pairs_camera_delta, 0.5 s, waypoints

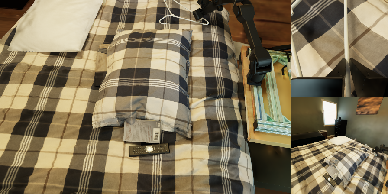R 343 -545 1605, -47 4 88, 74 -53 42, 5. Camera 1084, 0 -60 -80

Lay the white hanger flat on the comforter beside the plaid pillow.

position x=-3 y=+0 z=+9 rotation rx=+0.6 ry=-0.1 rz=+0.2 grip=-5
